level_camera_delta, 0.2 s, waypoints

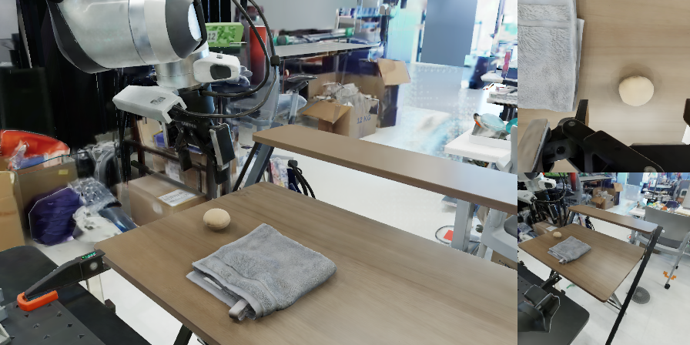R -96 277 730, 11 99 11, -73 0 69, 89. Camera 400, 0 35 94, 100 0 0

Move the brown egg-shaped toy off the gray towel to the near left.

R511527528502502497500
